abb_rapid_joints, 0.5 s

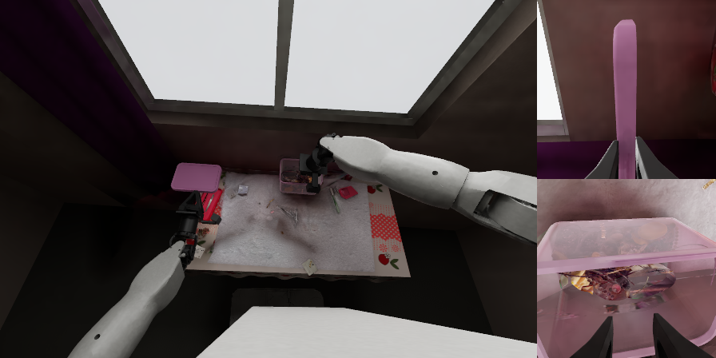R joints -55 -37 87 84 49 28 51, 579 -83 138, 14 17 -97, 4 98 18, 27. L joints -21 37 -19 -92 -54 14 -31, 477 322 147, 100 -5 -1, -1 0 -100, 12. Torso joints -170. Base. Head 0 62. Camera 160 60 878, 47 0 -89, 1 -100 1
T_ROB_R: MoveAbsJ [-55.0,-37.5,87.3,84.5,48.9,28.4,50.6], vmax, fine, tool0;
T_ROB_R: g_MoveTo 26.9;
T_ROB_L: MoveAbsJ [-20.8,36.9,-19.5,-92.0,-53.6,14.4,-30.5], vmax, fine, tool0;
T_ROB_L: g_MoveTo 11.5;
Set_torso [-169.8];
Set_base [0.0,0.0,0.0];
Set_head [0.0,61.7];

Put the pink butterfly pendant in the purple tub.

T_ROB_R: MoveAbsJ [-54.9,-33.9,89.2,87.9,52.9,33.3,54.5], vmax, fine, tool0;
T_ROB_R: g_MoveTo 27.6;
T_ROB_L: g_MoveTo 0.0;
